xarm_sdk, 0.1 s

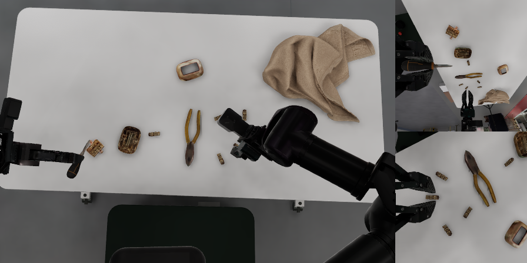R 392 -186 39, 14 21 -97, 83 -55 0, 20. L 323 254 187, 3 -70 -71, -16 -70 69, 18. Camera 180 -61 1291, 20 0 -98, 2 -100 0
right.set_servo_cartesian([391.8, -185.8, 39.0, 179.9, -14.8, 56.6])
right.set_gripper_position(178)
left.set_servo_cartesian([323.1, 253.6, 186.7, 135.7, -7.6, -5.2])
left.set_gripper_position(163)

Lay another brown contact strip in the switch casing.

right.set_servo_cartesian([391.6, -188.5, 41.1, 180.0, -14.9, 55.8])
right.set_gripper_position(183)
left.set_servo_cartesian([323.4, 253.6, 186.3, 136.4, -7.8, -5.4])
left.set_gripper_position(0)
